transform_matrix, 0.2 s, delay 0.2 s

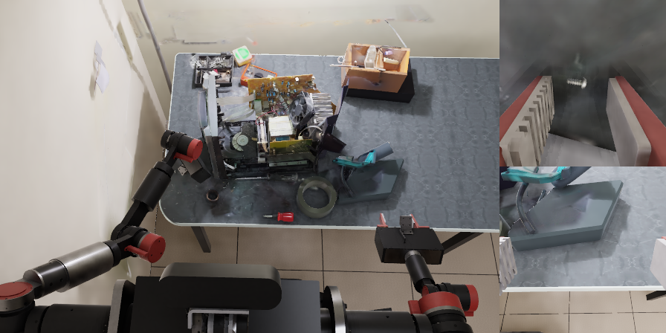R 308 -415 201, 76 -2 -65, -1 -100 2, 70. L 523 138 14, 13 -18 -97, 83 56 1, 26. Camera -39 -47 1383, 38 2 -92, 2 -100 -1
right matrix: 0.649 -0.014 0.760 0.308 0.007 -1.000 -0.024 -0.415 0.760 0.021 -0.649 0.201; gripper: 0.070
left matrix: -0.542 0.830 0.132 0.523 0.810 0.558 -0.181 0.138 -0.224 0.009 -0.975 0.014; gripper: 0.026

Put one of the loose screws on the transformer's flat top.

right matrix: 0.649 -0.014 0.761 0.308 0.008 -1.000 -0.026 -0.415 0.761 0.023 -0.649 0.201
left matrix: -0.543 0.829 0.133 0.523 0.809 0.559 -0.182 0.137 -0.225 0.009 -0.974 0.013; gripper: 0.000
